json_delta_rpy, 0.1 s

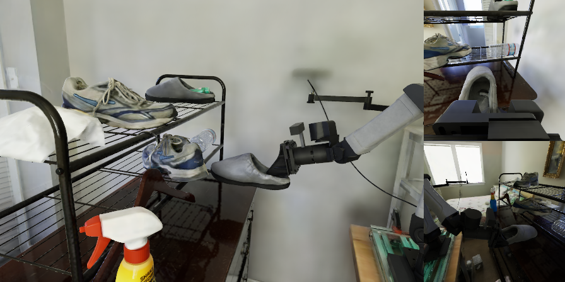R 402 -192 119, 95 -10 -30, -12 -99 -3, 17. Camera 286 677 453, 34 -90 -27, -93 -36 3

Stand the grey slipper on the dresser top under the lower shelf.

{"arm": {"position": {"x": 17.8, "y": 0.8, "z": -11.7}, "rotation": {"roll": -0.1, "pitch": 0.1, "yaw": -0.3}, "grip": 0.00}}
